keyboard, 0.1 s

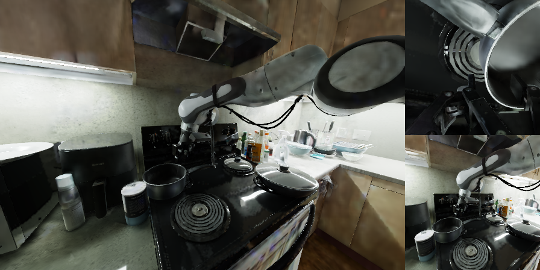R -110 261 591, -26 97 1, -59 -15 -79, 49. Camera 377, 0 20 98, 100 -2 0

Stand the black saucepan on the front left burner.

> a2 f12 w2 x1
